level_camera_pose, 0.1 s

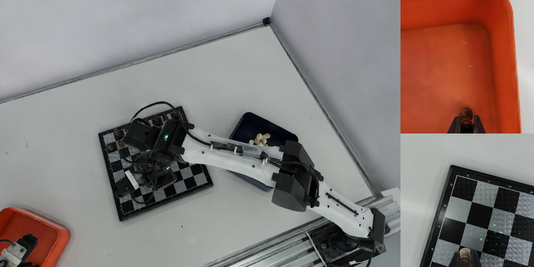R -144 700 141, -39 86 -32, -60 3 80, 10. L -433 728 -64, 16 94 32, 88 1 -47, 11. Camera 771, 0 92 39, 100 0 0
R464675285461586468440503580010 L392682234516594532588501453011

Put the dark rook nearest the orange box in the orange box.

R462675286459585469440501580000 L392682235518592534588501452000
